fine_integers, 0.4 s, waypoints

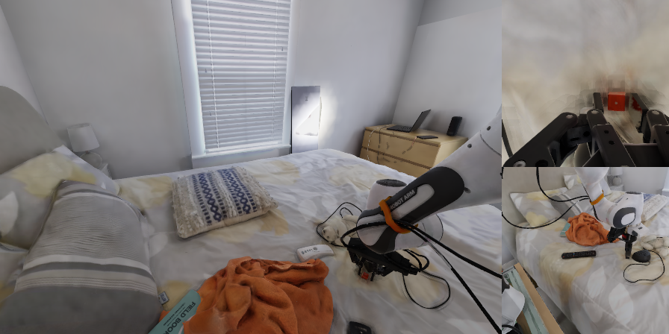R 620 -84 3, -1 0 -100, 84 55 -1, 32. Camera 281 422 600, 88 -28 -38, -32 -95 -2
61954,-8431,300,-14952,-27600,106,3246

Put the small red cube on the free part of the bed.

61980,-8204,322,-14892,-27624,7,3328
